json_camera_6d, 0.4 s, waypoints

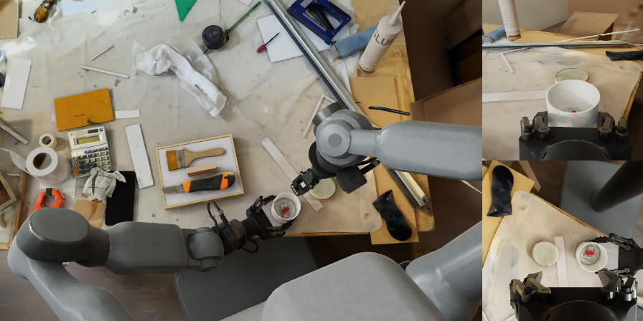R 171 51 1026, 0 29 96, -85 51 -15, 88. L 122 128 1183, 75 -31 59, 52 82 -24, 71. Camera 1193, 0 -28 -96
{"right": {"position": [0.171, 0.051, 1.026], "rotation": [0.534, 0.810, -0.242, -0.845, 0.512, -0.151], "gripper": 0.088}, "left": {"position": [0.122, 0.128, 1.183], "rotation": [0.411, -0.488, -0.770, 0.524, 0.818, -0.238], "gripper": 0.071}}

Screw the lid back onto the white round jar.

{"right": {"position": [0.163, 0.078, 1.079], "rotation": [0.202, 0.910, -0.362, -0.977, 0.164, -0.133], "gripper": 0.089}, "left": {"position": [0.122, 0.128, 1.183], "rotation": [0.410, -0.488, -0.770, 0.525, 0.817, -0.239], "gripper": 0.031}}
